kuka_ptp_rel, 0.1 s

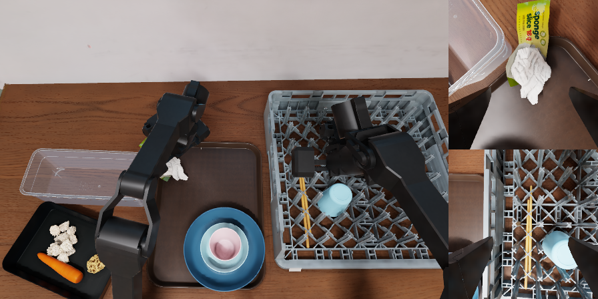R joints 11 89 79 -60 0 14, 340 -181 195, 34 7 -94, -3 -100 -8, 81. L joints -16 124 107 -74 -18 -62, 416 181 119, 9 30 -95, 72 -68 -14, 86. Camera 61 57 837, 46 -2 -89, -4 -100 0

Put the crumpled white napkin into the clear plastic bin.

R: PTP_REL {A1 0.11, A2 -0.03, A3 0.03, A4 0.06, A5 -0.03, A6 -0.05}
R: GRIP(86.0)
L: PTP_REL {A1 0.15, A2 2.69, A3 1.64, A4 -0.51, A5 -0.62, A6 -0.17}
L: GRIP(86.0)
